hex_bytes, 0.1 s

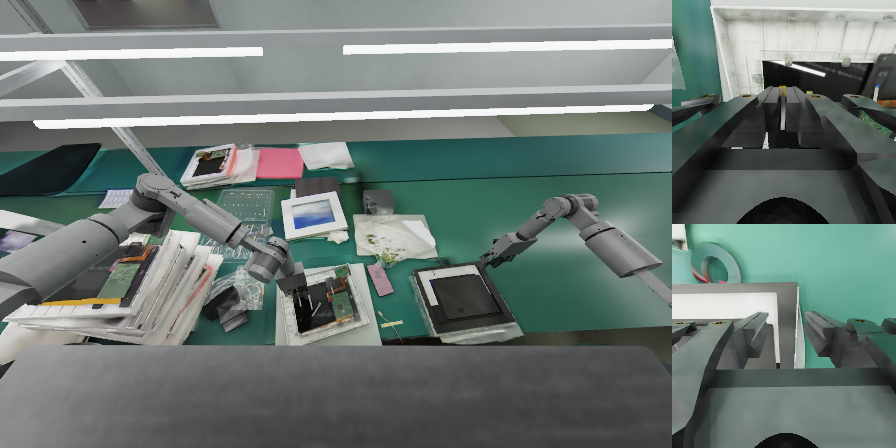R 610 801 408, -1 100 -1, 99 1 13, 40. L -150 827 302, 0 100 0, 96 0 29, 6. Base. Camera 889, 0 79 61, 100 1 0

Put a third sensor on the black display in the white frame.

8008008008008008006F47E481A86B8018027F8FA3800800800
